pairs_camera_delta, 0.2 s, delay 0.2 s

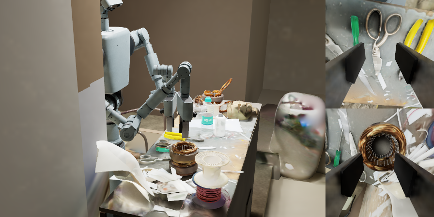R 97 111 1768, -1 94 34, 17 34 -93, 50. L 41 98 2035, 1 94 35, 19 -34 92, 50. Camera 902, 0 -94 -34

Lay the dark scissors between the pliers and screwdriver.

done
